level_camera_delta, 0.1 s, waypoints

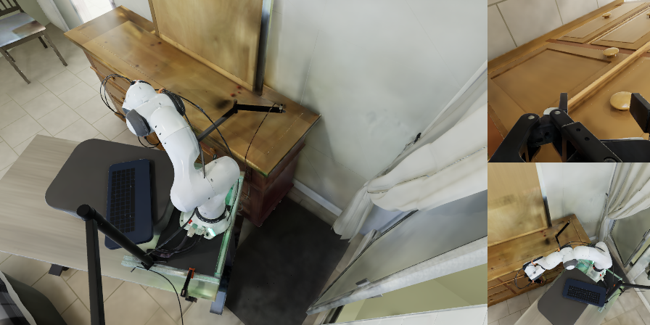R -541 1203 1069, -32 79 52, -40 -61 69, 66. Camera 1071, 0 84 54, 100 0 0

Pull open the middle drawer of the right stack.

R532560492498501487501
